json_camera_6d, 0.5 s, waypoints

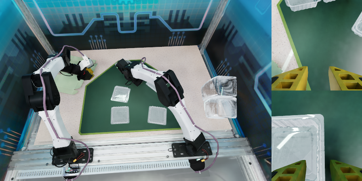R 17 -79 989, 28 2 96, 72 66 -22, 29. L -271 -102 915, 65 14 75, 40 77 -50, 27. Camera 824, 0 -53 -85
{"right": {"position": [0.017, -0.079, 0.989], "rotation": [0.636, -0.753, -0.167, 0.720, 0.657, -0.221], "gripper": 0.029}, "left": {"position": [-0.271, -0.102, 0.915], "rotation": [0.647, -0.622, -0.441, 0.402, 0.770, -0.496], "gripper": 0.027}}

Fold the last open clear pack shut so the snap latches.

{"right": {"position": [0.022, -0.081, 1.005], "rotation": [0.636, -0.755, -0.160, 0.722, 0.655, -0.222], "gripper": 0.030}, "left": {"position": [-0.271, -0.102, 0.915], "rotation": [0.652, -0.619, -0.439, 0.398, 0.772, -0.496], "gripper": 0.028}}
